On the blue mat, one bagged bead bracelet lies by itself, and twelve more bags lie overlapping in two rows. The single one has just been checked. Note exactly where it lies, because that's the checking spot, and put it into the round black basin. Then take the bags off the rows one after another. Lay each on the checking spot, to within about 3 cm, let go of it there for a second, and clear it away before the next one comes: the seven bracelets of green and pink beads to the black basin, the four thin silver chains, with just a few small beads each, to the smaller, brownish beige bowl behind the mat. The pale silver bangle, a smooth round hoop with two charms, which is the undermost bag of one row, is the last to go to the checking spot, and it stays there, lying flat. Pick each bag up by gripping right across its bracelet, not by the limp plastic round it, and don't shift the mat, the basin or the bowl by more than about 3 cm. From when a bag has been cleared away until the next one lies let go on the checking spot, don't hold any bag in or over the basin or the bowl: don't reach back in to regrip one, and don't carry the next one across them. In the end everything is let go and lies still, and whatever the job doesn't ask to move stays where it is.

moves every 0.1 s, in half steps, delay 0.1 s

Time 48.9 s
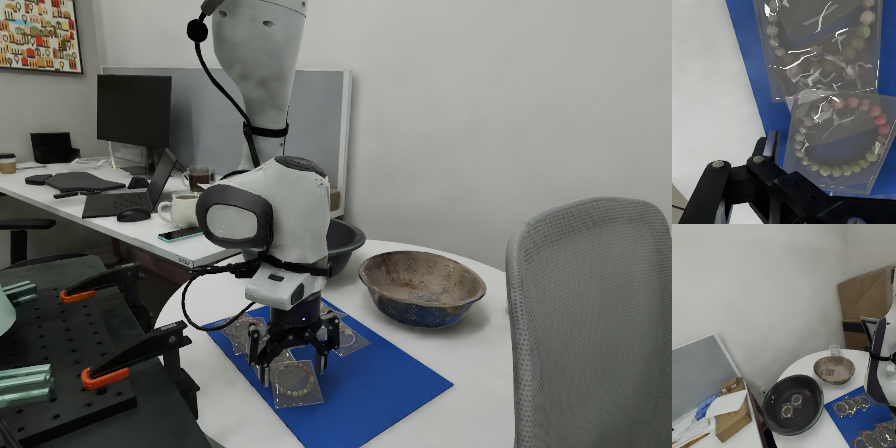C518 R485616383499600501592501539079e460448374

R503510499498498499460
R506490501498498499460
R513474501500498500460
R529438505500498500460
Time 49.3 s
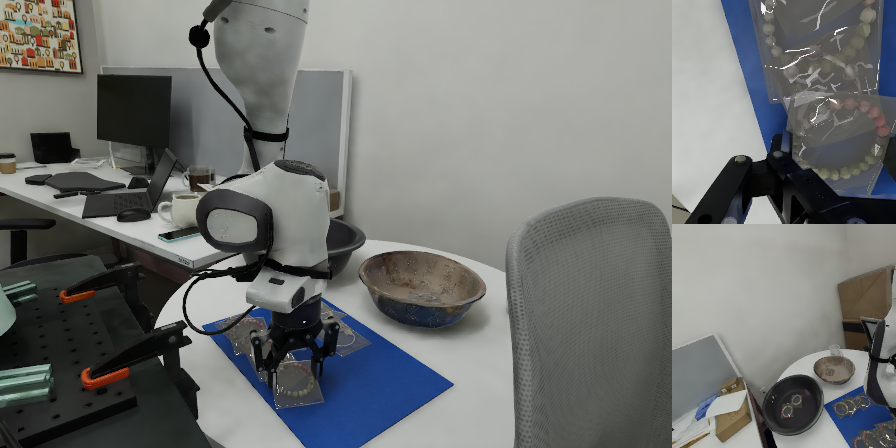C518 R486617383500600501592500539066e459449375

R542402509
R561392515
R573392527
R600430537
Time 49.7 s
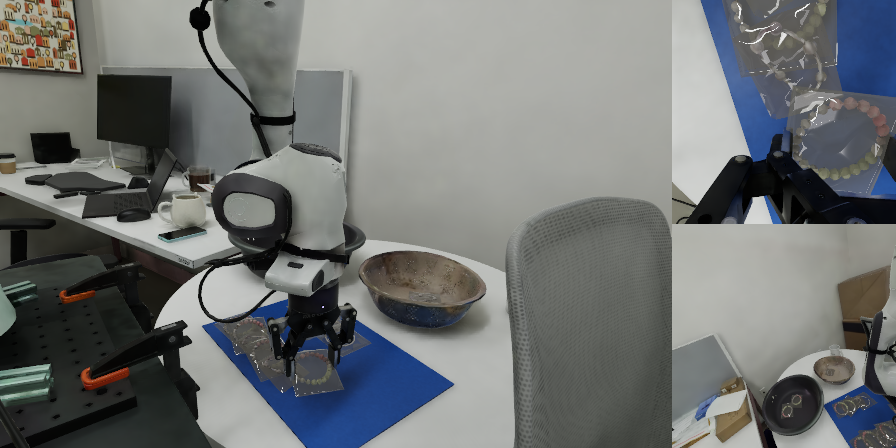C518 R496607384502600500591498541066e455444377

R620470540500504504490
R628508537499504506490
R632536535497504505490
R611558527497504505490
